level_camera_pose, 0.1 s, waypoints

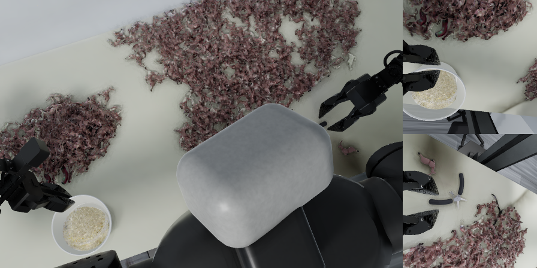R 325 1127 234, -45 84 -31, -57 0 82, 30. L -324 1100 29, 50 85 -14, 51 -42 -75, 8. Camera 1162, 0 98 18, 100 0 0
R581782309455584469443500582030 L419775257550585486551458425008

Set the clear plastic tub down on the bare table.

R581782308455584469443500582031 L419775257550585486551457425000
